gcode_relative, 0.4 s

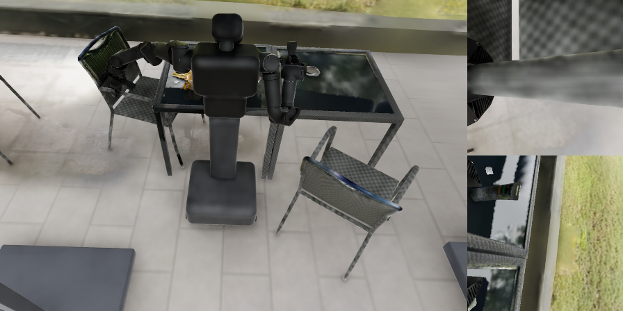R 368 -338 231, 92 25 -29, 26 -97 0, 94. L 315 756 -91, 20 30 -93, -93 36 -9, 28. Camera -1376 -23 1299, 64 -2 -76, 1 -100 4

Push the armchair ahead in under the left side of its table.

T2 G91 G1 X-20.5 Y-40.2 Z0.5 A-4.8 B2.7 C0.9 S0.4
